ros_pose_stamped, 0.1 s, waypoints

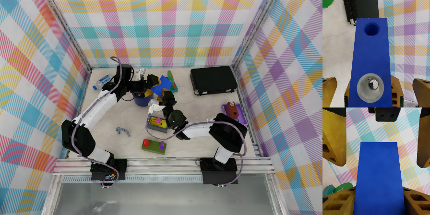R 322 1 273, 95 27 18, -6 -42 90, 40. L 336 36 295, 25 -88 -41, -8 -44 89, 92. Camera -172 1 967, 50 1 -87, -1 -100 -1
right_pose: {position: {x: 0.3217, y: 0.0009, z: 0.2729}, orientation: {x: 0.480, y: 0.422, z: 0.694, w: 0.331}}
right_gripper: {position: 0.0400}
left_pose: {position: {x: 0.3362, y: 0.0360, z: 0.2948}, orientation: {x: 0.839, y: 0.035, z: 0.128, w: 0.528}}
left_gripper: {position: 0.0919}

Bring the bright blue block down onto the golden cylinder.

right_pose: {position: {x: 0.3217, y: 0.0001, z: 0.2726}, orientation: {x: 0.487, y: 0.419, z: 0.693, w: 0.327}}
right_gripper: {position: 0.0000}
left_pose: {position: {x: 0.3390, y: 0.0290, z: 0.2892}, orientation: {x: 0.836, y: 0.039, z: 0.130, w: 0.531}}
left_gripper: {position: 0.0925}
